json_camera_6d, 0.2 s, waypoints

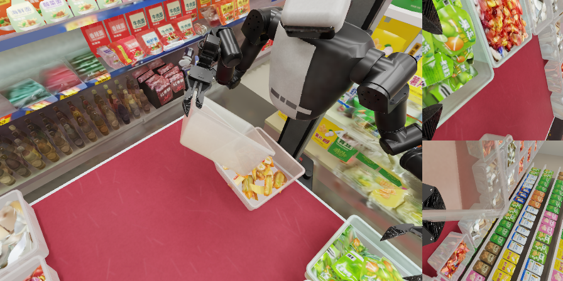R -68 -84 699, -22 91 -35, -94 -29 -18, 4. L 511 344 640, -80 46 38, -18 -79 59, 92. Camera 928, 0 -61 -79
{"right": {"position": [-0.068, -0.084, 0.699], "rotation": [0.265, -0.287, -0.921, -0.939, -0.293, -0.179], "gripper": 0.004}, "left": {"position": [0.511, 0.344, 0.640], "rotation": [-0.568, -0.408, -0.715, -0.177, -0.788, 0.590], "gripper": 0.092}}

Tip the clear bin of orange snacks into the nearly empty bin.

{"right": {"position": [-0.110, -0.119, 0.743], "rotation": [0.162, -0.250, -0.955, -0.948, -0.307, -0.081], "gripper": 0.000}, "left": {"position": [0.511, 0.344, 0.640], "rotation": [-0.568, -0.408, -0.715, -0.177, -0.788, 0.590], "gripper": 0.092}}
